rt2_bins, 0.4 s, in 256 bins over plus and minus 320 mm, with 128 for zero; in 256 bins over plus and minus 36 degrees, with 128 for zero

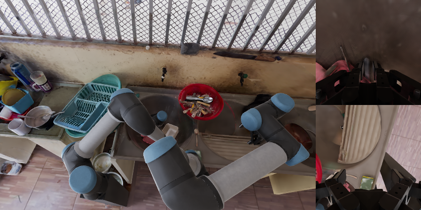R 267 -494 294, -2 3 -100, -97 -23 2, 85. L 503 -4 -217, 9 19 -98, 45 -88 -13, 19. Camera -118 -49 1072, 56 2 -83, 8 -100 2

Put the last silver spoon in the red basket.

0 128 128 128 128 128 128 0 127 127 128 128 131 127 199
